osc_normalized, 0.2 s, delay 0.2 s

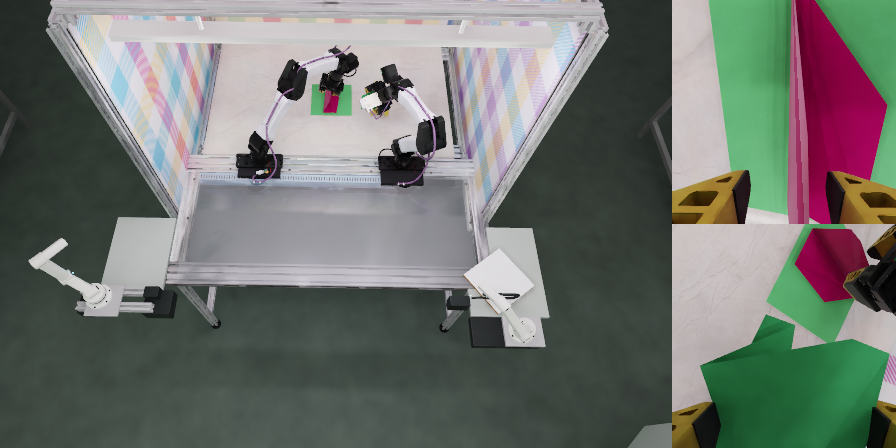R 211 -172 175, 42 45 -79, 65 46 60, 71. L 352 20 69, 21 26 -94, -4 -96 -28, 41. Camera -1155 -36 1700, 45 0 -89, 2 -100 0

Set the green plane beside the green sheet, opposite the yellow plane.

[0.000, 0.000, 0.000, 0.000, 0.000, 0.000, -0.49, -0.026, -0.027, 0.133, -0.040, -0.013, -0.005, 0.11]
